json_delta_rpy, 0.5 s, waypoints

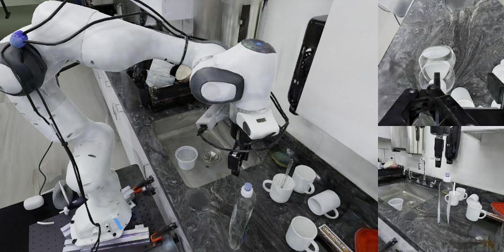R 365 -248 446, 3 -1 -100, 84 54 2, 58. Camera 17 -608 949, 36 71 -61, 89 -45 1

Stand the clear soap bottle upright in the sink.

{"arm": {"position": {"x": -4.1, "y": -52.4, "z": 21.2}, "rotation": {"roll": 0.7, "pitch": 1.9, "yaw": -3.2}}}
